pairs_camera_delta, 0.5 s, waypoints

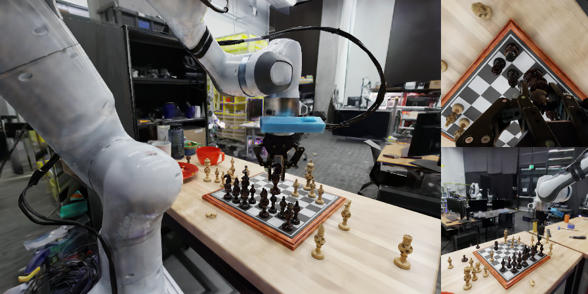R 154 81 594, 0 97 24, -100 -1 8, 28. Camera 387, 0 -97 -24

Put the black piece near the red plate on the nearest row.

position x=+6 y=+25 z=+5 rotation rx=+0.2 ry=-1.6 rz=-0.6 grip=-27
